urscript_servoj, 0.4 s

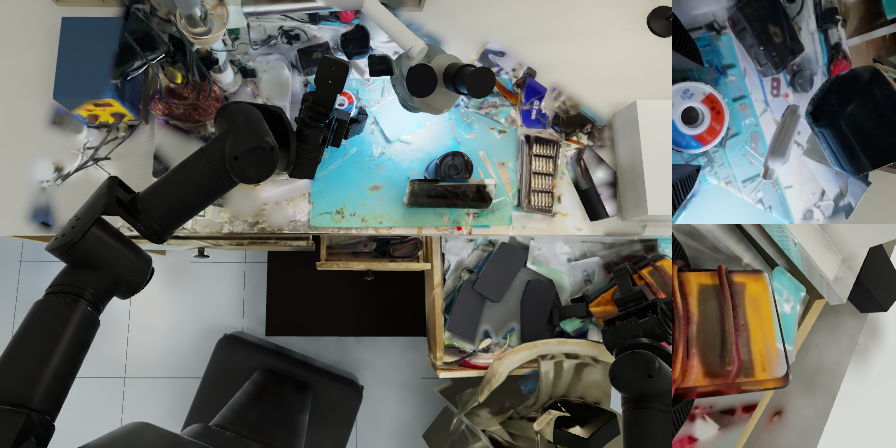R joints -54 -64 75 -62 -108 14 -29, 550 -637 -57, 55 -42 -72, -59 -80 2, 88. L joints -55 15 -46 -71 81 48 54, 665 74 21, 67 -2 -75, -3 -100 0, 76. Camera 314 -31 849, 15 4 -99, 35 -94 2
servoj([-0.9384, -1.1217, 1.3060, -1.0796, -1.8921, 0.2431, -0.5061]) # right
rq_move(17) # right
servoj([-0.9620, 0.2666, -0.8077, -1.2390, 1.4114, 0.8341, 0.9470]) # left
rq_move(49) # left

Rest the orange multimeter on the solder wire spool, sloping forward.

servoj([-0.9698, -1.0893, 1.3061, -1.0086, -1.8761, 0.2797, -0.4793]) # right
rq_move(126) # right
